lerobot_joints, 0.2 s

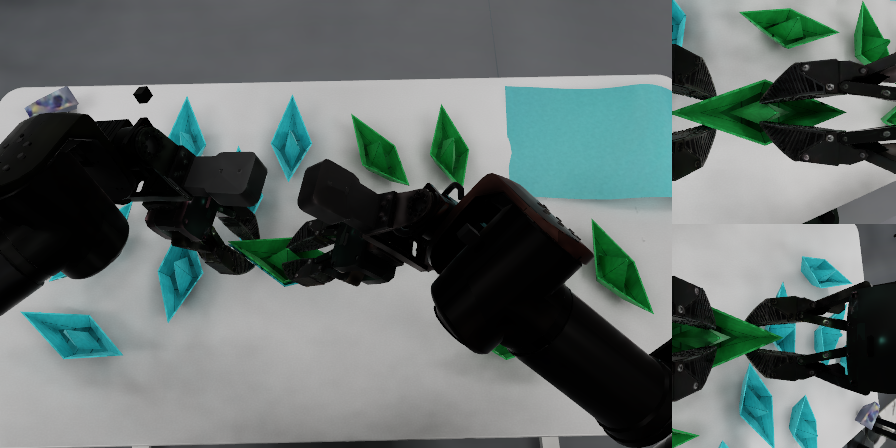R joints -37 -25 45 -117 -7 68 47, 429 62 145, 16 66 -73, 98 -21 2, 17. L joints -56 47 -62 -106 1 37 -76, 442 120 126, -8 -40 -91, -98 21 -1, 23. Camera 152 1 857, 42 1 -91, 1 -100 0
{"right_j1.pos": -36.9, "right_j2.pos": -24.8, "right_j3.pos": 45.5, "right_j4.pos": -117.5, "right_j5.pos": -6.7, "right_j6.pos": 68.0, "right_j7.pos": 47.1, "right_grip.pos": 18, "left_j1.pos": -56.2, "left_j2.pos": 47.3, "left_j3.pos": -61.9, "left_j4.pos": -105.5, "left_j5.pos": 0.9, "left_j6.pos": 36.8, "left_j7.pos": -76.4, "left_grip.pos": 24}

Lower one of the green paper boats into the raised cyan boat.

{"right_j1.pos": -36.7, "right_j2.pos": -24.9, "right_j3.pos": 45.4, "right_j4.pos": -117.4, "right_j5.pos": -6.7, "right_j6.pos": 67.8, "right_j7.pos": 47.1, "right_grip.pos": 60, "left_j1.pos": -56.2, "left_j2.pos": 47.3, "left_j3.pos": -61.9, "left_j4.pos": -105.5, "left_j5.pos": 0.9, "left_j6.pos": 36.8, "left_j7.pos": -76.4, "left_grip.pos": 20}
